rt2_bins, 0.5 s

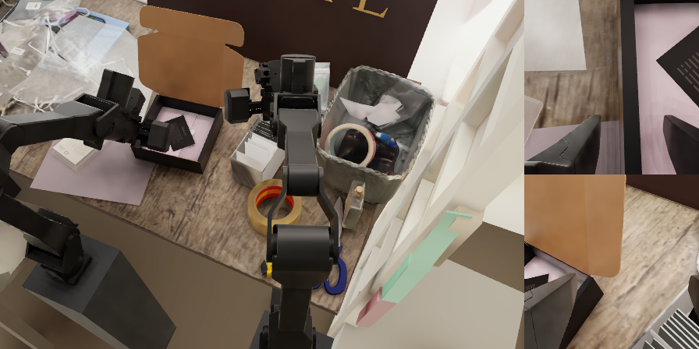R 433 3 155, 54 63 -55, 63 -74 -23, 66. L 326 244 41, 55 5 -84, 10 -99 1, 36. Camera -137 -240 882, 47 19 -86, 38 -92 0

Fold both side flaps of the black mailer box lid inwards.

0 128 128 128 128 128 128 60 128 128 128 128 128 128 165
